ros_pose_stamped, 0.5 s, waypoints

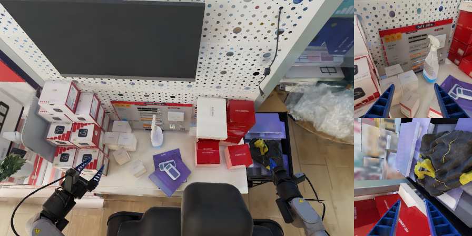R 332 -416 104, 84 6 -54, -51 -26 -82, 37. L 244 400 320, 87 -41 -26, -43 -90 1, 59. Camera 78 55 1200, 41 2 -91, 5 -100 0
right_pose: {position: {x: 0.3315, y: -0.4164, z: 0.1043}, orientation: {x: -0.705, y: 0.524, z: -0.361, w: 0.313}}
right_gripper: {position: 0.0366}
left_pose: {position: {x: 0.2444, y: 0.4000, z: 0.3197}, orientation: {x: 0.776, y: -0.172, z: 0.592, w: 0.136}}
left_gripper: {position: 0.0594}

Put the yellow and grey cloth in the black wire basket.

right_pose: {position: {x: 0.3463, y: -0.3918, z: 0.0797}, orientation: {x: -0.788, y: 0.388, z: -0.341, w: 0.334}}
right_gripper: {position: 0.0199}
left_pose: {position: {x: 0.2447, y: 0.4001, z: 0.3199}, orientation: {x: 0.776, y: -0.172, z: 0.592, w: 0.136}}
left_gripper: {position: 0.0601}
